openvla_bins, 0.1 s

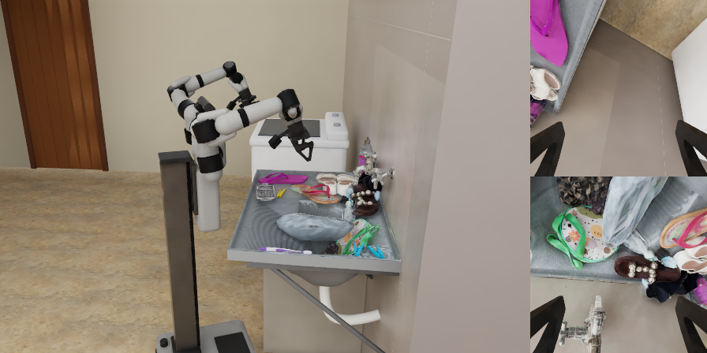R 146 -86 1707, 34 80 50, -19 -46 87, 89. L -56 -309 2315, 39 85 35, -39 -19 90, 89. Base. Camera 792, 0 -94 -34

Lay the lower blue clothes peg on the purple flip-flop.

128 128 128 128 128 128 252 128 128 128 128 128 128 253 132 128 129
